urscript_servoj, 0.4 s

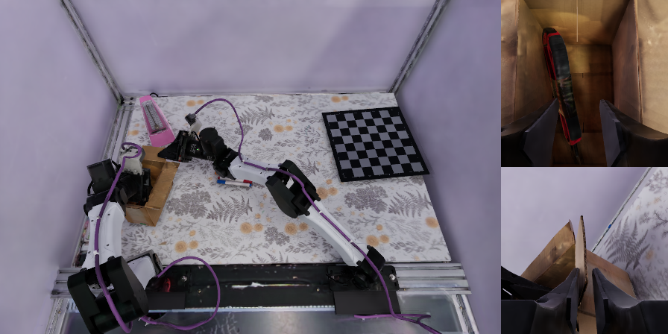R joints 51 158 126 29 -24 58, 381 312 123, 26 96 -4, 49 -17 -86, 15. L joints 22 59 34 -25 23 24, 263 361 109, 71 -13 -69, -18 -98 0, 40. Camera -169 14 958, 51 1 -86, 0 -100 -1
servoj([0.8839, 2.7558, 2.1913, 0.5119, -0.4191, 1.0117]) # right
rq_move(209) # right
servoj([0.3837, 1.0295, 0.6011, -0.4296, 0.3986, 0.4215]) # left
rq_move(132) # left

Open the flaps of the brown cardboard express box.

servoj([0.8843, 2.7503, 2.1883, 0.5373, -0.4420, 1.0192]) # right
rq_move(207) # right
servoj([0.3881, 1.0348, 0.6014, -0.4375, 0.4030, 0.4163]) # left
rq_move(101) # left
